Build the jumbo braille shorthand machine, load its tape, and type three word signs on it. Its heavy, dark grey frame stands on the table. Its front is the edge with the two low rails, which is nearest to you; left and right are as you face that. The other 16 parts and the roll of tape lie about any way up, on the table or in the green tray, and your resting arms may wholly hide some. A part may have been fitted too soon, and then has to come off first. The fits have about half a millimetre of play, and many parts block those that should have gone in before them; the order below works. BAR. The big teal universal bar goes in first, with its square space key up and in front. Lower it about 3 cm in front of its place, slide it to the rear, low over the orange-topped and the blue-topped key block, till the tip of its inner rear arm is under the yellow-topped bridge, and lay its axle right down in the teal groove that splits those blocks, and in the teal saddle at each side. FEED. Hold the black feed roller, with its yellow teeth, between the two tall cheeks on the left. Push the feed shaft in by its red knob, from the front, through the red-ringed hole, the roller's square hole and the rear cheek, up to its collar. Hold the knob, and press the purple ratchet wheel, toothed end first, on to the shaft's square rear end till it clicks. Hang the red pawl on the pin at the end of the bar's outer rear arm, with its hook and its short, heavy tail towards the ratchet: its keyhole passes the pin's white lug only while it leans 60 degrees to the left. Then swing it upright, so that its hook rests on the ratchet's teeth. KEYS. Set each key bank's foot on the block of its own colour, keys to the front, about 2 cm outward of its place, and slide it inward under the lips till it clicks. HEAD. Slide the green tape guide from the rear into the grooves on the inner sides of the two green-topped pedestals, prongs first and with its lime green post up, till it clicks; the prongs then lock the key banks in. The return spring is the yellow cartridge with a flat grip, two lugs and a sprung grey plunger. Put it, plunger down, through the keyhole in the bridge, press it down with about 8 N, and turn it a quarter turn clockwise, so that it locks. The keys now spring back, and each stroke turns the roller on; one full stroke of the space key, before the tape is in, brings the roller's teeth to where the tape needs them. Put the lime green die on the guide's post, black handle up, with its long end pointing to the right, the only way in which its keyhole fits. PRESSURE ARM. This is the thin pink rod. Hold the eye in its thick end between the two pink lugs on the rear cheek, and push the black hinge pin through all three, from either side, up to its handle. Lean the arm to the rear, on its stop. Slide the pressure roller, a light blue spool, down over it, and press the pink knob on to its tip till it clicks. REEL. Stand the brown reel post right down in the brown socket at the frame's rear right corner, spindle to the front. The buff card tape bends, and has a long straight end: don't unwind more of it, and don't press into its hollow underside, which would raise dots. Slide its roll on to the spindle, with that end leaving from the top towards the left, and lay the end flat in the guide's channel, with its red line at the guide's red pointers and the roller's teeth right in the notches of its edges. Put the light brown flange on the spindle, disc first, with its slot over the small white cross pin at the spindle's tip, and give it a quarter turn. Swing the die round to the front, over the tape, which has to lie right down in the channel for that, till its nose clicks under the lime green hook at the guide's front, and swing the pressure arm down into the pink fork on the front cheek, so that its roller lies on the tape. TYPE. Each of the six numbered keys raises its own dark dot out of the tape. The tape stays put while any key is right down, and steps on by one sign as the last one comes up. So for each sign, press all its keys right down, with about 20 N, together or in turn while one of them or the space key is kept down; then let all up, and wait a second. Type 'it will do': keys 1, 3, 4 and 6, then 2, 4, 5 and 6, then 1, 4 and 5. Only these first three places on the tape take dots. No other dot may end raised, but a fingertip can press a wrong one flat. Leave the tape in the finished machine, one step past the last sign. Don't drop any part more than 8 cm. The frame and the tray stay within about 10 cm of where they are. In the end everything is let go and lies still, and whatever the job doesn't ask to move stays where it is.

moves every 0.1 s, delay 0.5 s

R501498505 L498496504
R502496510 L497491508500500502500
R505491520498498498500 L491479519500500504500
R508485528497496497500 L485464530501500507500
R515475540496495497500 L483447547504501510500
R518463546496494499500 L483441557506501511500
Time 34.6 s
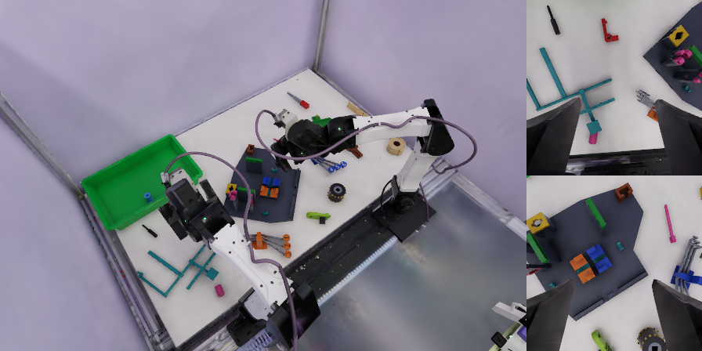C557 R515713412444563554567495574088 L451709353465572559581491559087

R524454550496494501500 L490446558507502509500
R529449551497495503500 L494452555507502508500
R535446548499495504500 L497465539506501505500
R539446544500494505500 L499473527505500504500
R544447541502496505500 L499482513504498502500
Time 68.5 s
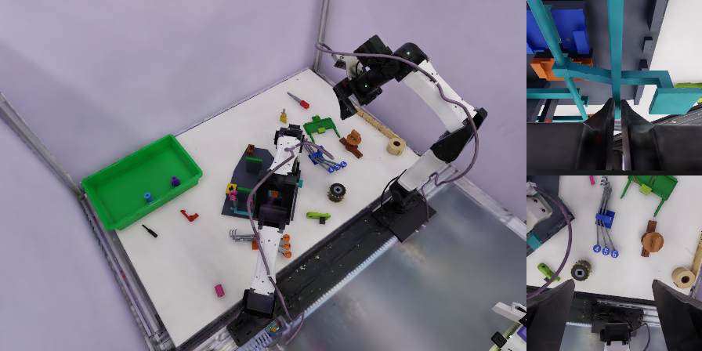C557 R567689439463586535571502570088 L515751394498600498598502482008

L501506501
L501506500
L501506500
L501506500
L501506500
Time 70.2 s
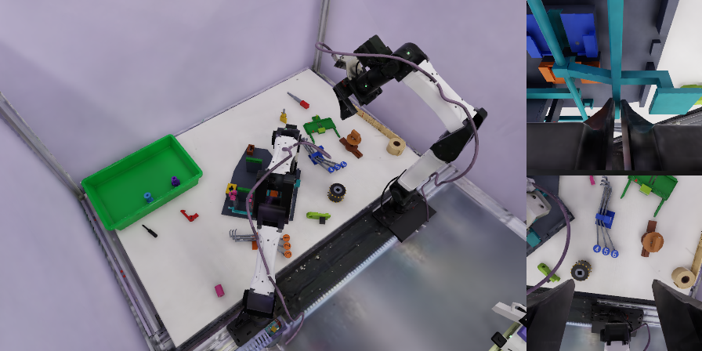C557 R567689439463586535571502570088 L514752395498600498598502481008

L501501500
L501502500
L501503500
L501503500
L501503500
L501503500499500500492
L501503500
L501503499
L501502499
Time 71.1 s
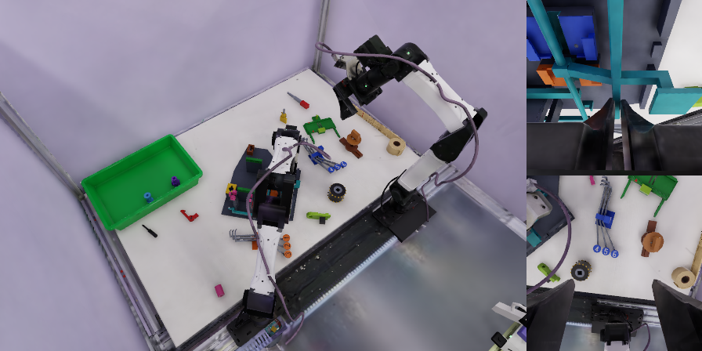C557 R567689439463586535571502570088 L513753395498600498598502481008

L501500500
L501500500
hold
hold
L500499500
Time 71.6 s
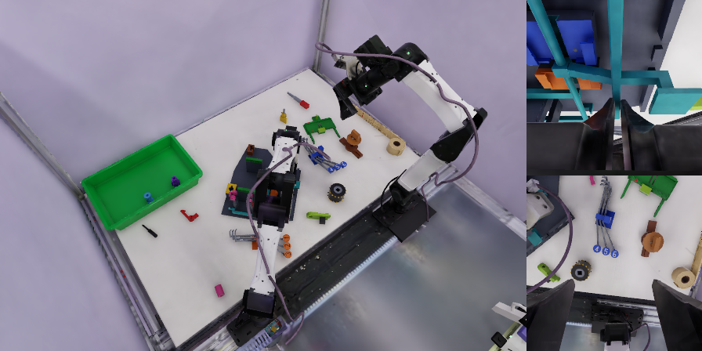C557 R567689439463586535571502570088 L514755395498600497598502481008

L500498499
L500498498
L500498498499500500492
L500498498
L500498499
L501499502501500500492
L501499503
L501499502
L501499501
hold
L501500501
L501502500499500500492
L501503500
L501503500
L501502501
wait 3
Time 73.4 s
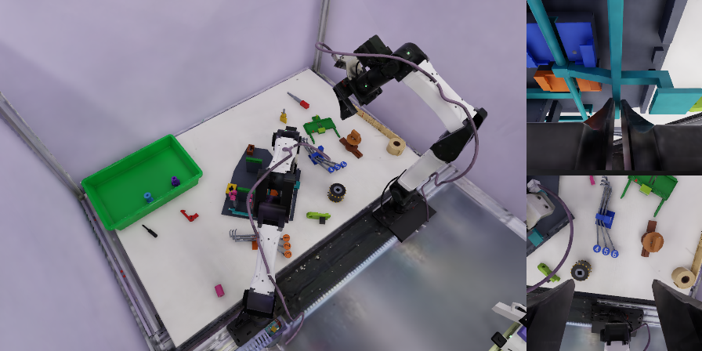C557 R567689439463586535571502570088 L514755395498600497598502481008

hold
hold
L501499500502500500492
hold
L501500500
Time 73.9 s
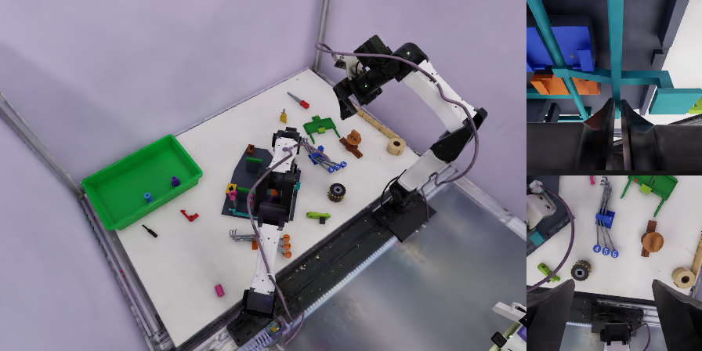C557 R567689439463586535571502570088 L514756395498600496598501481008

hold
L500501498
L500502498
L500502499
L500503499
L500503499
L500503499
L501503499
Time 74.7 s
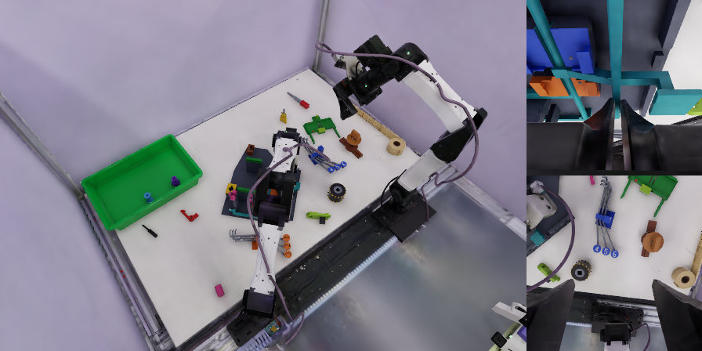C557 R567689439463586535571502570088 L514757395498600496598502480008

L501503499
L501503499
L500503499
L500503499
L501503499
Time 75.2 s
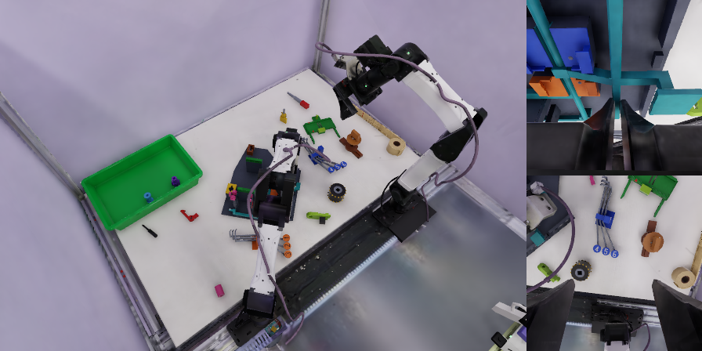C557 R567689439463586535571502570088 L514757395497600497598502480008

L500503499
L500502499
L500502499
L500502499
L500502499
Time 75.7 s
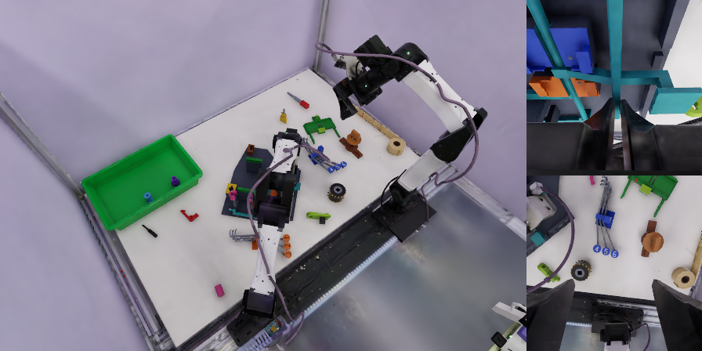C557 R567689439463586535571502570088 L514757395497600498598502480008

L500501499500500500517
L500500500500501500517
L500495500500501500516
L501486504
L501475504
L501465504
L500461505503500500500
L498462504
L493463496504498500500
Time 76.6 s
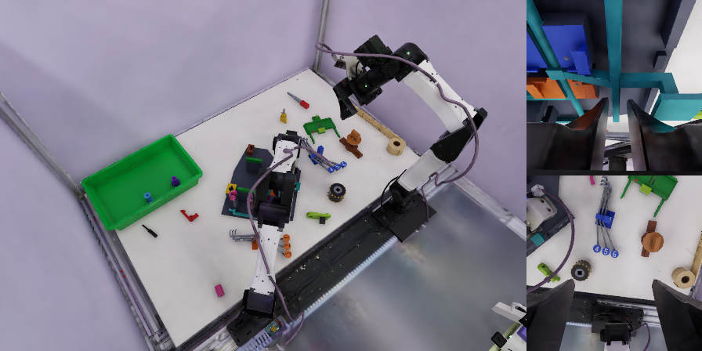C557 R567689439463586535571502570088 L514759394497600496598502480023

L488460489505497499500
L479452478510494499507
L471445469514491498507
L465446456518489498511
L465451452520488498506
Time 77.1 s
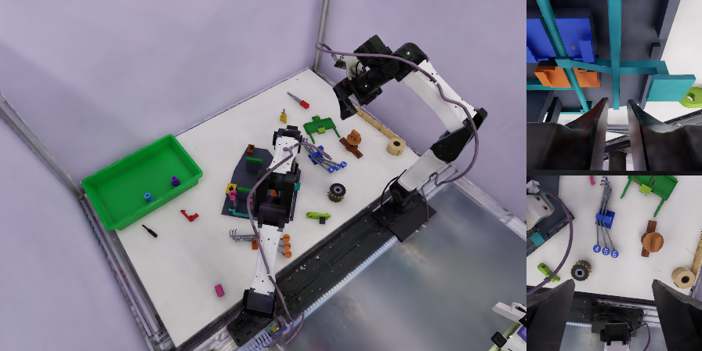C557 R567689439463586535571502570088 L514753395497600497598502480024

L468468445520488499510
L471481443518488499507
L477495449516489500511
L481502456515490500507
L486506473513492500506
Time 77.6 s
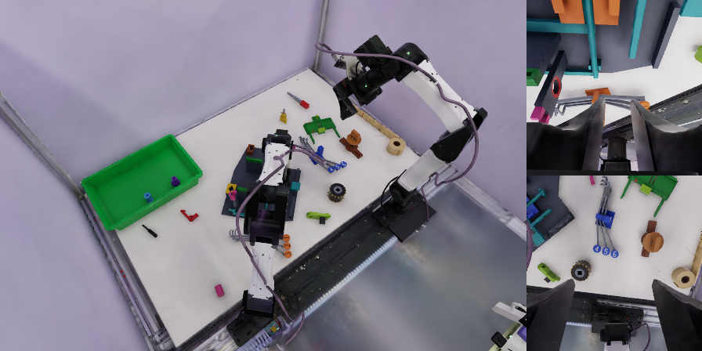C557 R567689439463586535571502570088 L505742379498600502599502487033

L490507483511494500500
L493505499509495500500
L496504509507497500500
L498499513507498500500
L498496514506498500500
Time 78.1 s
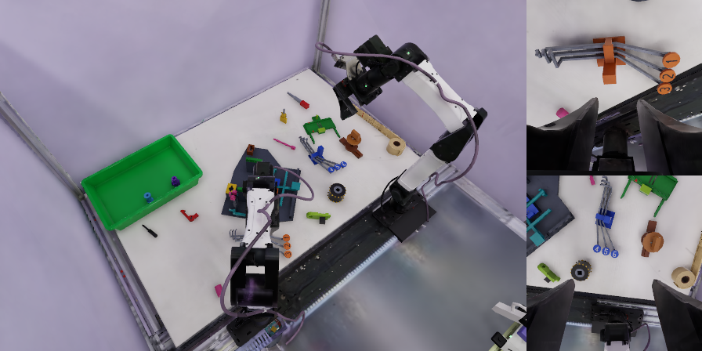C557 R567689439463586535571502570088 L496740352498599516600502500047

L498494512505498500500
L498494510504498500500
L498494509504498500500
L498494509504498500500
L498494508503498500500
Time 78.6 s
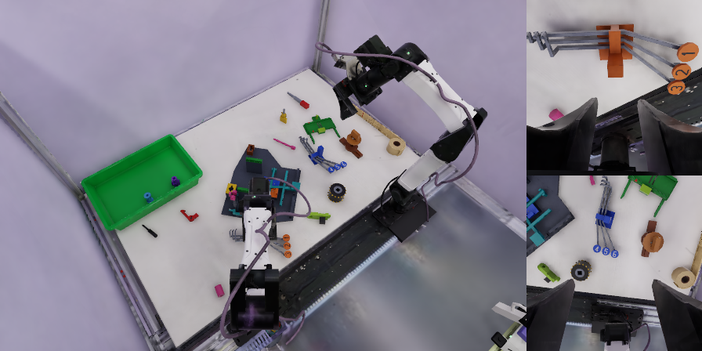C557 R567689439463586535571502570088 L494744347497598520600502504048

L499494507503499500500
L500494506
L500494506
L500495505
L500497503
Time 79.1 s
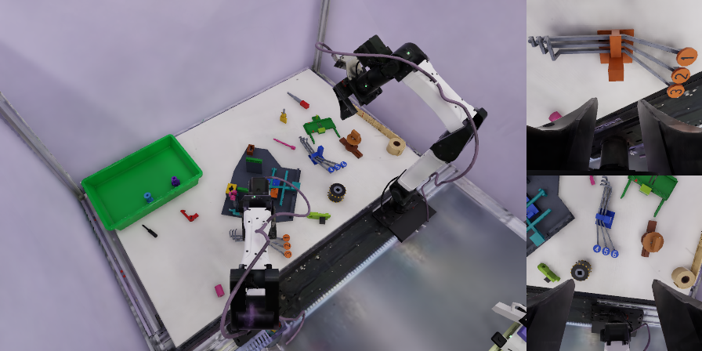C557 R567689439463586535571502570088 L494744348497598522600502504048

hold
hold
hold
L500506502
L500512504
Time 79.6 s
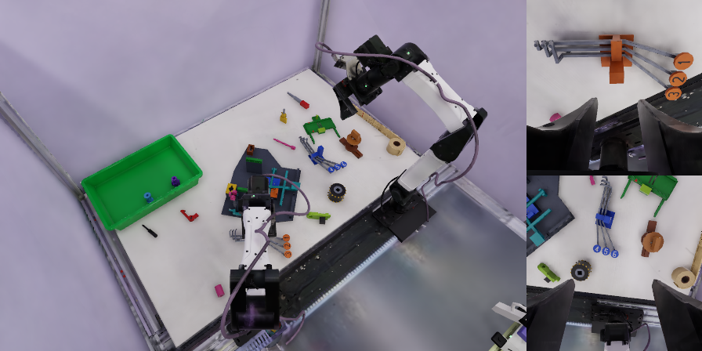C557 R567689439463586535571502570088 L494743350497597524600502505048

L500519506
L500526505
L500530501
L500530500
L500524500
L500520500
L500515498
L500512495
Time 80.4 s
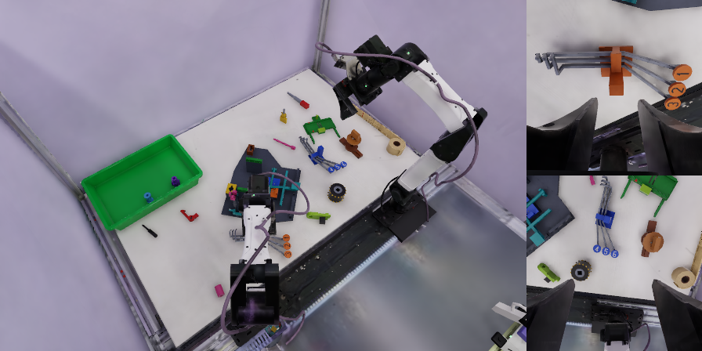C557 R567689439463586535571502570088 L494746353497597526600502505048

L500510493
L500510492497500500500
L500510491497500500460
L500510491496500500460
L500509491496500500461
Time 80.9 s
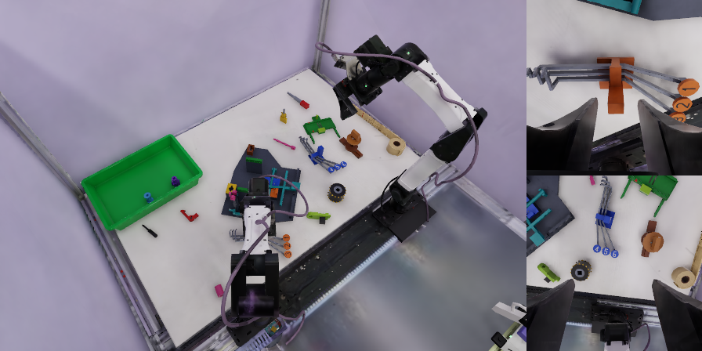C557 R567689439463586535571502570088 L494751355497596527600502505048

L500506493497501500483
L500506493497501500483
L500506493497501500483
L500506494
L500506494
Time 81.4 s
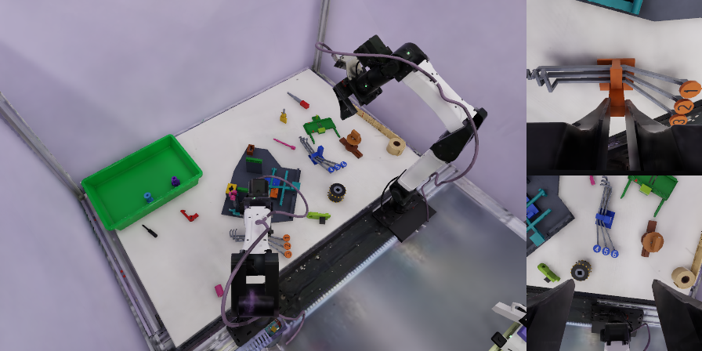C557 R567689439463586535571502570088 L494752355497596527600502506017

L500506494
L500506493
L500506494
L500506494
L500506494
L500506494
L500506494
L500506494
L500506493
L500506494
L500506494
L501497497499501500490
L502488500500501500490
L502485500
L502481500
L498477502
L494474505
L484468505501503500490
L475464502499505500490
L457459500499510501490
L445459497498514500490
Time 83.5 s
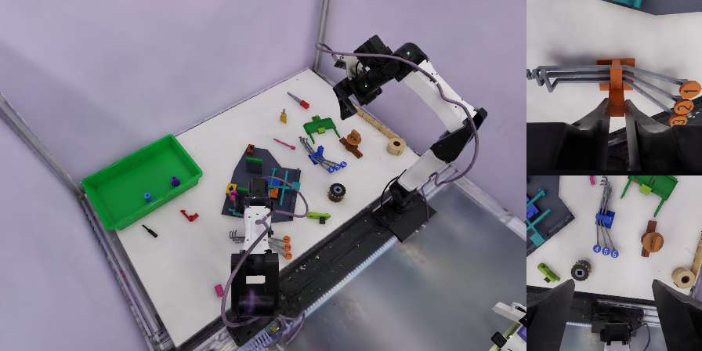C557 R567689439463586535571502570088 L494751354497597524600502506018

L432468489498513500490
L426475484498512499490
L427483476500511499490
L428486472501511498490
L431492467504509499490
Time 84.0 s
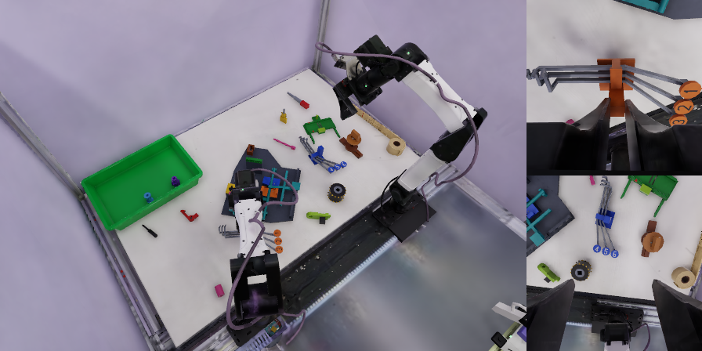C557 R567689439463586535571502570088 L484742355495597524600503508018

L433495463505506500490
L445504463505504500490
L456510466505502500490
L468513477506504501490
L475515484507504502490
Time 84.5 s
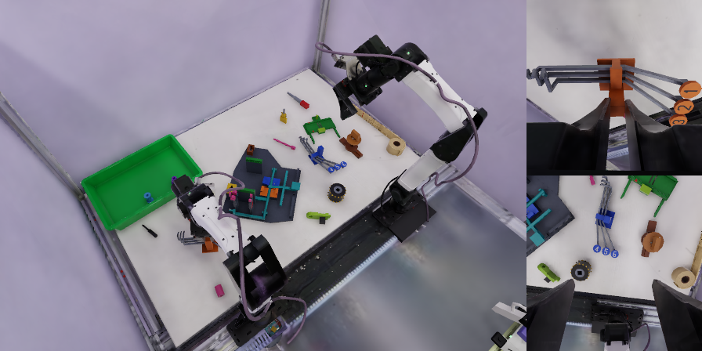C557 R567689439463586535571502570088 L452737345495598521599503510018

L487515494506506501490
L494514501505506501490
L497507507505506501490
L498502509505505501490
L498497509505504501490
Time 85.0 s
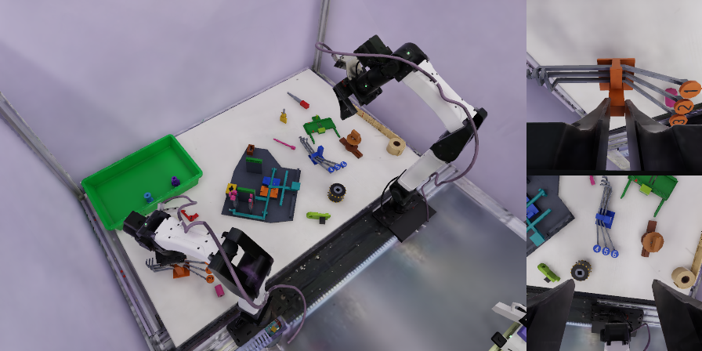C557 R567689439463586535571502570088 L433742328495598521598501518018

L499497508504504500490
L501497507504504500490
L502497507504504499490
L502497506504503499490
L501497505503502500490
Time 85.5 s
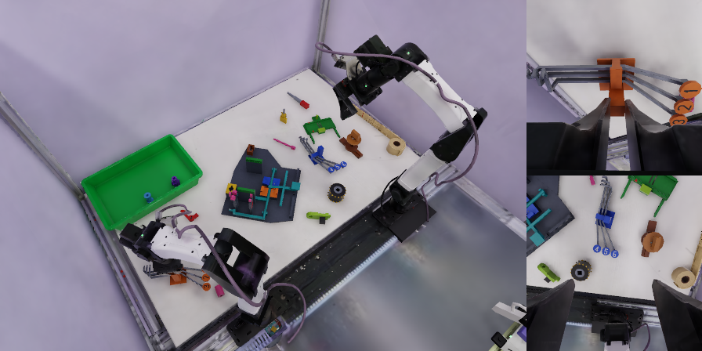C557 R567689439463586535571502570088 L430747325494597522599502516018

L501497503
L500497501
L500497500
L499497500
L499497500
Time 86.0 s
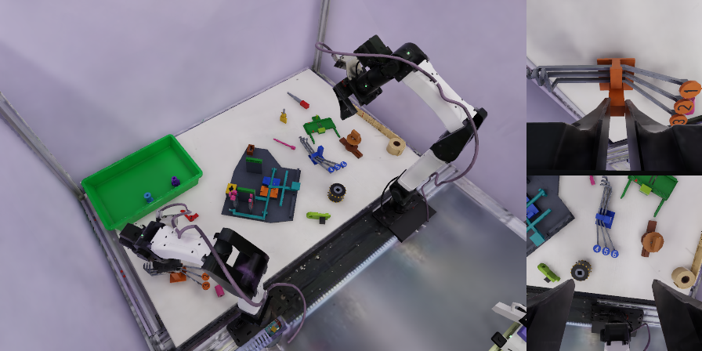C557 R567689439463586535571502570088 L430747327495597525599502513018

L499497500
L499498500
L499497500
L499498500
L499498500
L499498500
L499502500
L499507500
L499512500
L499516499
L500518499
L502518498
L502515498
L501513498
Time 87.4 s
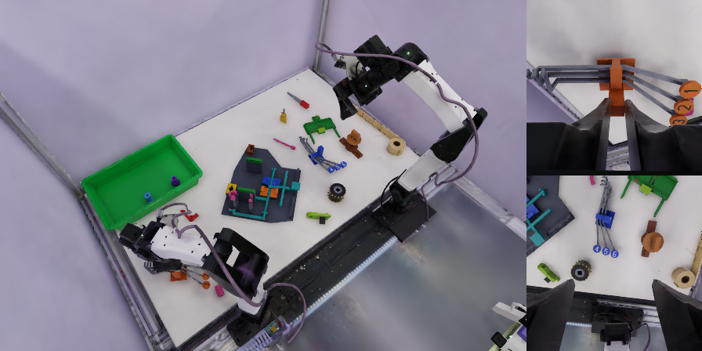C557 R567689439463586535571502570088 L430747328495596526599501513018

L502512498
L502511498
L503511498
L503511498
L503510498
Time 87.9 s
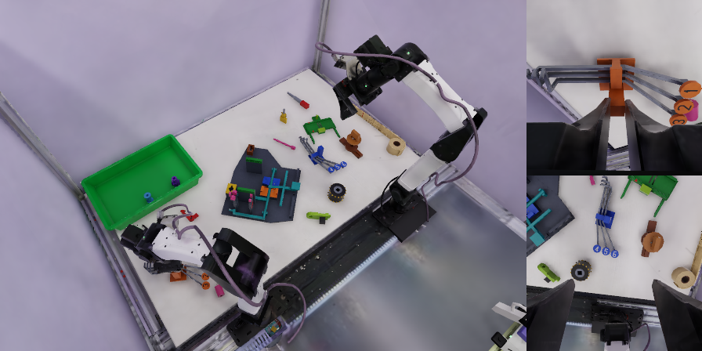C557 R567689439463586535571502570088 L430749328494596527599503513018

L501507498
L500505499
L500503499
hold
hold
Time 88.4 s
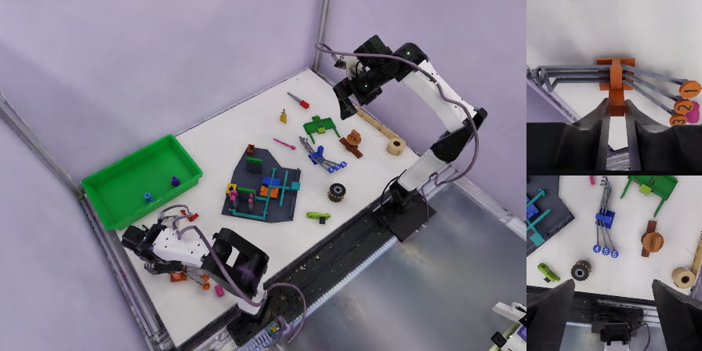C557 R567689439463586535571502570088 L430751328494596527599503513018

hold
L500500500499500500514
L500499500500500500512
L500494499500500500511
L501489497
L501479494
L502469492
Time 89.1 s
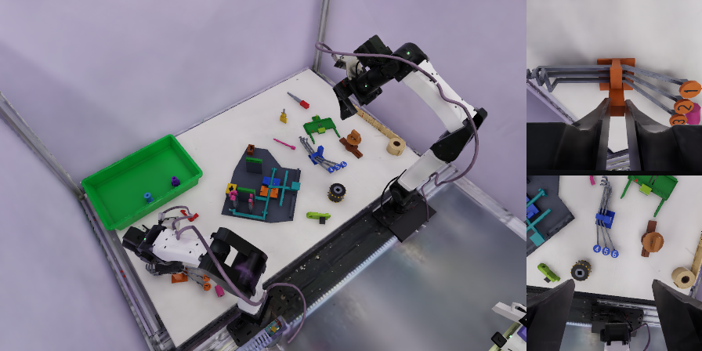C557 R567689439463586535571502570088 L430752328495596527599502513018

L501464495500498502500
L501463499501496504500
R500498500 L505457508503480508500
R499496500 L509452515505463510500
R495502496500495499500 L514437529515450514500
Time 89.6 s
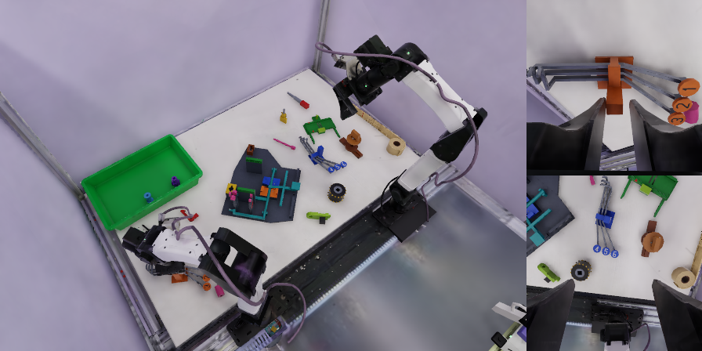C557 R567689439463586535571502570088 L431752327496597526599500513029

R491508491499490497500 L518427540524443517500
R484523482500479495500 L519429540530452517500
R479537476500471493500 L520437535531462514500
R478553466499464492500 L514457524525473508500
R479556461500461494500 L508471516520479504500
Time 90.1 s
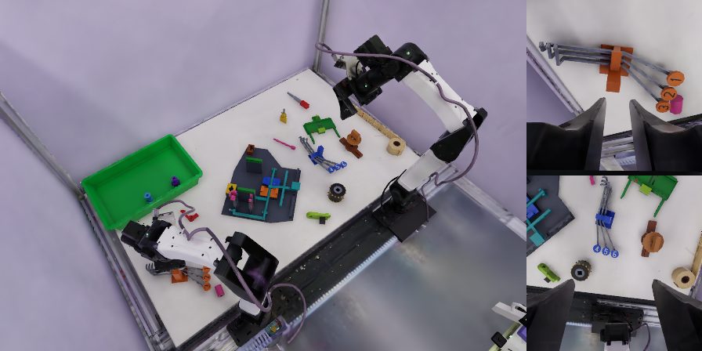C557 R567689439463586535571502570088 L432740328486596526595506530029

R484558457501461496500 L501483510513485502500
R488558455501461497500 L498489507508490502500
R495558455500464497500 L497490505506494503500
R500559455499466496500 L497490505505496504500
R506555460498470496500 L496491504504497504500
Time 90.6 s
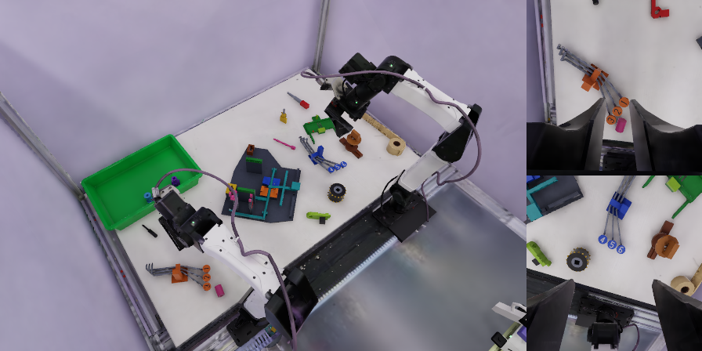C557 R562703429465591521549498587088 L442719341456580539573507568029

R510550464498474497500 L497490504504498504500
R509539473498480499500 L497491503504499504500
R508531478498483500500 L498493502503499503500
R501521487499489502500 L498496502
R497516492499493502500
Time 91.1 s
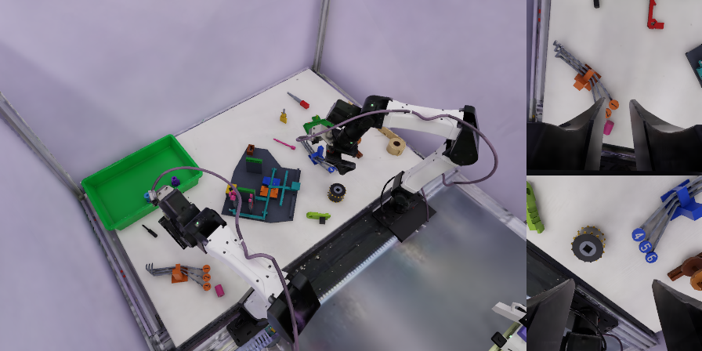C557 R562726412470595504510498600088 L442718342453579539566502575029

R496509495499496502500
R497505496499497502500 L500502500
R499504496 L500502500
R502504496 L500502500
R503504496 L500502500
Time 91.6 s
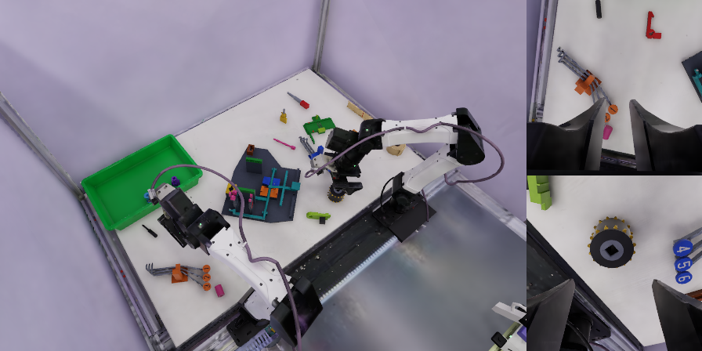C557 R567743401476597495484501599088 L441715343449575542565502576029

R503504496 L500502500
R503503496
R501501497
R500500498
hold
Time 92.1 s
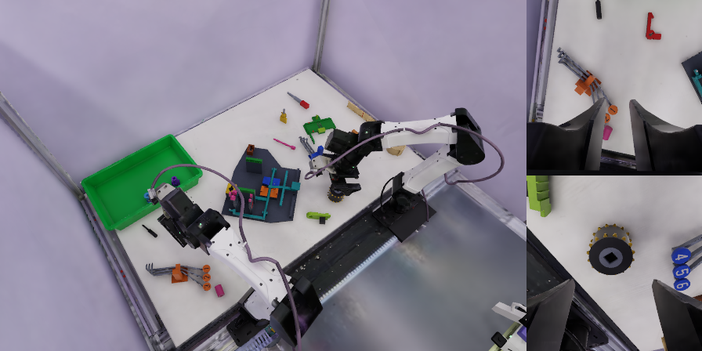C557 R565743401474596496483500598088 L441715343449575542565502576029

hold
hold
R498506501
R495512501
R494518501
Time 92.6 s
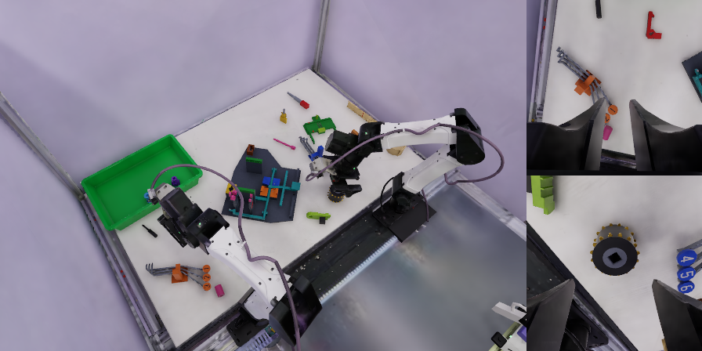C557 R566744400475597494481501598088 L441715343449575541565502576029

R492521501
R491521501
R490520501
R491516501
R492513501
R493507501
R495504501
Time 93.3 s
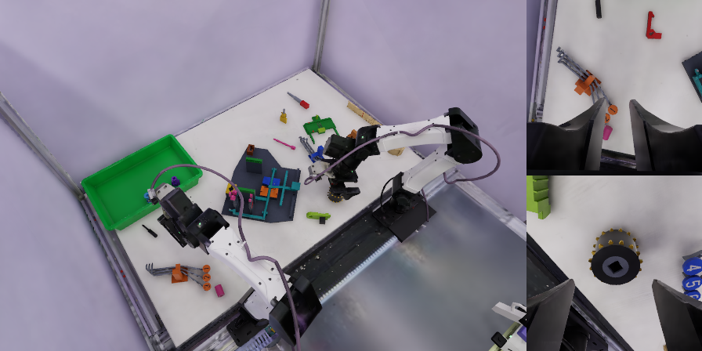C557 R566749400476597493480502598088 L441715343449575541565502576029

R497502501
R499502501
R499502501
R500502501
R500502501
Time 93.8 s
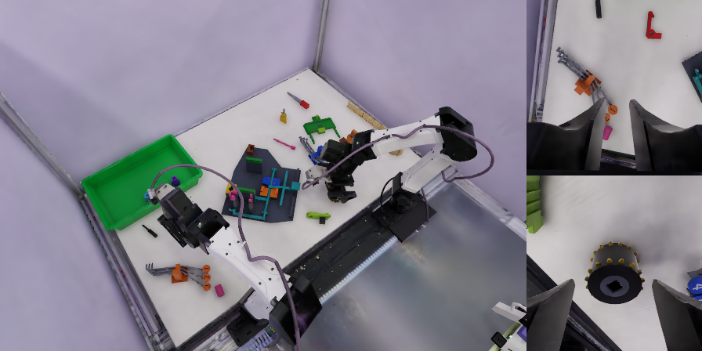C557 R564754400475597493480502598088 L441715343449575541565502576029

hold
hold
hold
hold
R500500501501501500460
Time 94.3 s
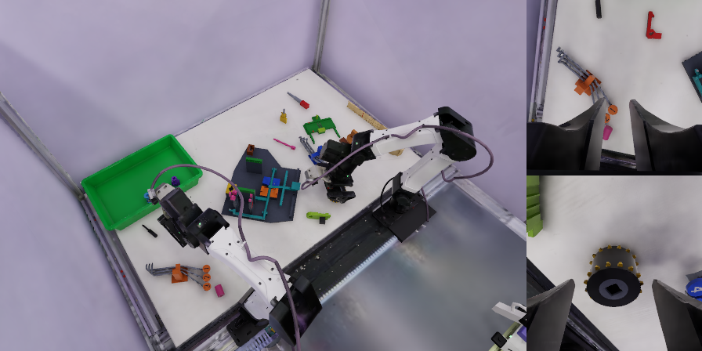C557 R563755400474596493479501598088 L441715343449575541565502576029

R500500501501501500460
R500500501501501500460
R500500501501500500460
R500500501501500500460
R500500500501500500460
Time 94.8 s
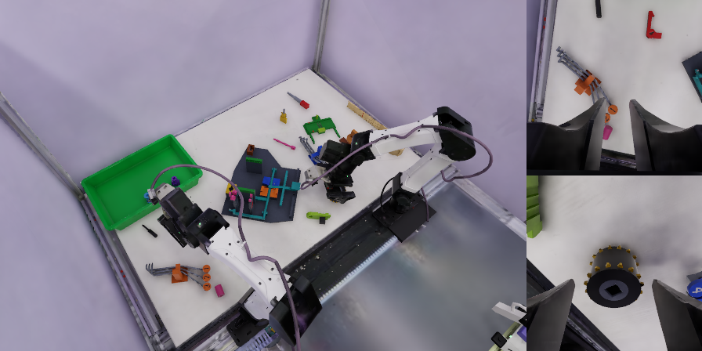C557 R563755400475597493480502598083 L441715343449576541565502576029

hold
hold
hold
hold
R501495500 L501497501
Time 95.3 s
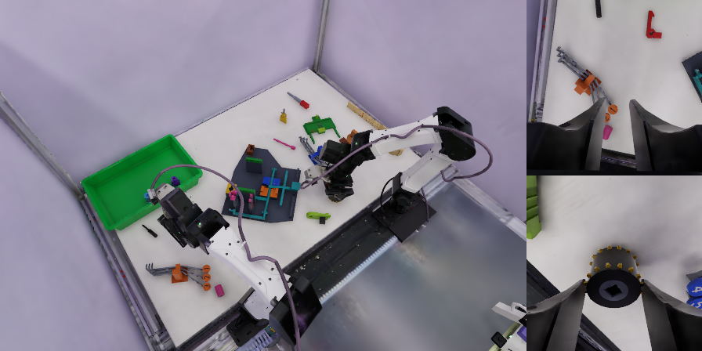C557 R563755400475597494481501598061 L441715343449576541565502576029

R501490500 L501493502
R500480500 L508491512503501495500
R499471501 L514488523507501491500
R490462509508491503490 L529486540512501481507
R481457517516483505490 L544486553516501473507
R469449527530469506490 L556484560516502467515
R459442534541459506490 L563482561514502465510
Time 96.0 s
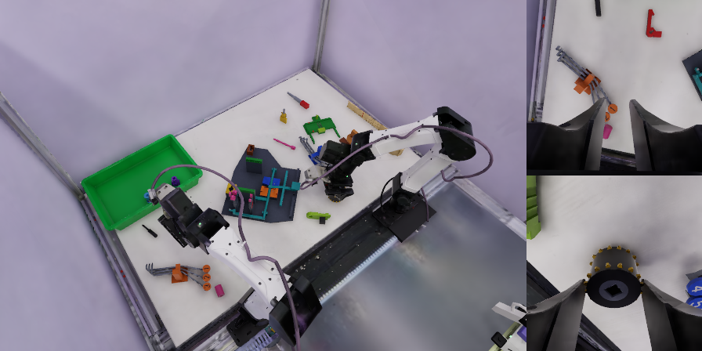C557 R563755400475597495481501598061 L442715343450576541565502576029

R446432533548455507490 L567481557511502464515
R437426530551455509490 L570480553508502463508
R434432517549459510490 L574481547504502463514
R431439506546463512490 L577482543501502462509
R437453495541469511490 L579485538497503464518
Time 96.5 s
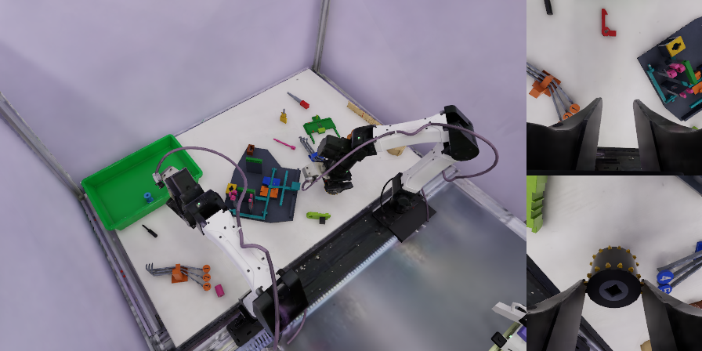C557 R557744403471596504466486593061 L453711359469580552567480572041

R442462490538474511490 L580487533495503465512
R449468489536479512490 L572493526493504471520
R456472489535481512490 L565498520493505476512
R465479487534484511490 L552506513493503480509
R471482485534486510490 L544511510494502483500
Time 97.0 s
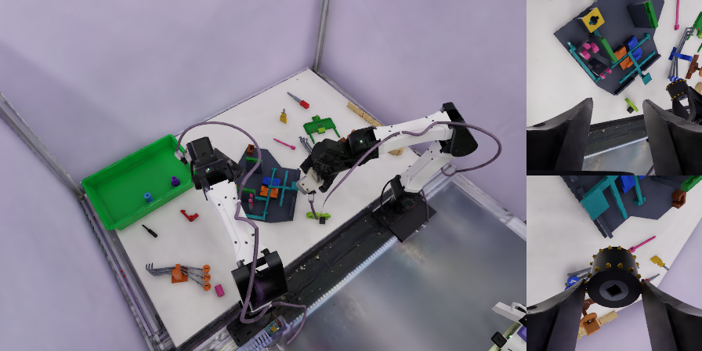C557 R538726405452582529430443544061 L479705380504581558558451565061

R477481487528490510490 L535513508495501486500
R482480491522494509490 L530518508496500488500
R487478499514499509490 L523518509497500490500
R491479504509501508490 L517516510498500493500
R495484505506502506490 L511509509500500495500
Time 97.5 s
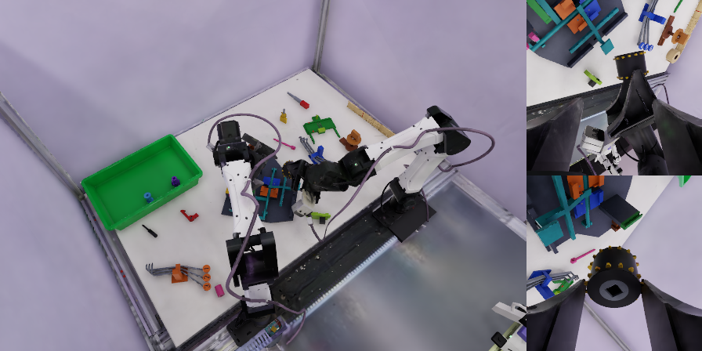C557 R523723397435565540429430497061 L503706389530581550548442566082

R497488505504502504490 L507504506501500496500
R498489505503502503490 L505503503500500496500
R498490504503502503490 L505502501500500496500
R498491504502502503490 L505502500499500496500
R498492503501502503490 L505502500499500496500
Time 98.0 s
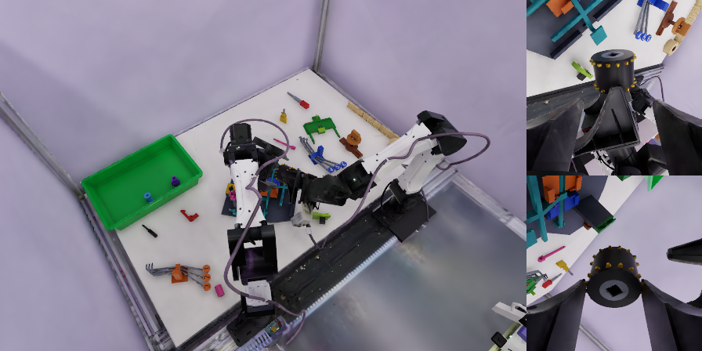C557 R519721393427552544434429476061 L512712391538581546543441569082

R498495502 L504502500499500497500
R499497501 L503501500
R499498500 L502501500
R499498500
hold
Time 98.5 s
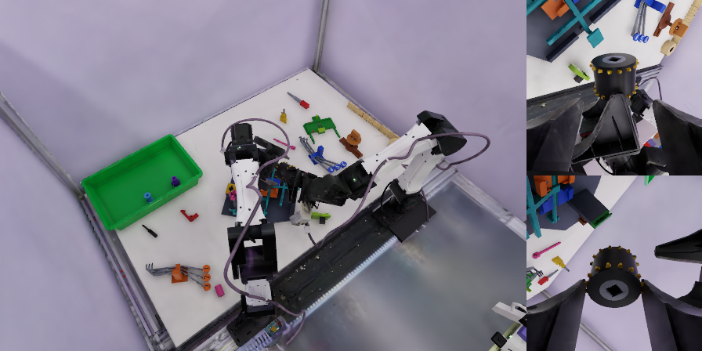C557 R518720394427550547435428475061 L512712393539580546542440568082

hold
hold
hold
hold
hold
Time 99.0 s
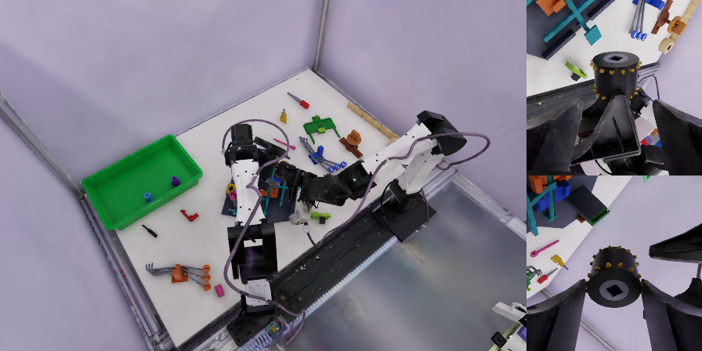C557 R518719394427549547436427475061 L513712393540579546540439569082

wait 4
L501502501
L502504503
L503507505
L503509507
L503511509
L504512510
L504512511
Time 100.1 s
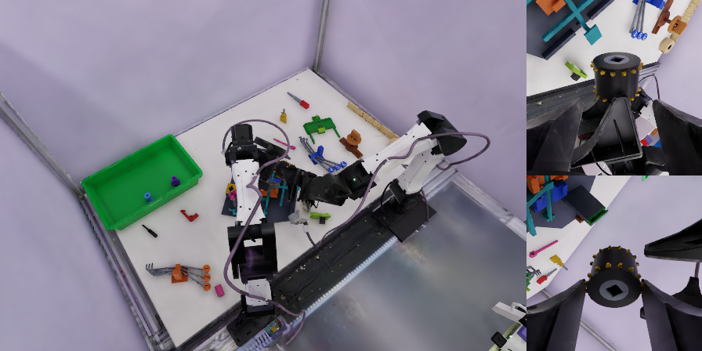C557 R518718394426548547436427475061 L514712393541579546540440569082

L504512511
L502509511502498501500
L501507510502498501500
L499504508502498501500
L498502506502498502500
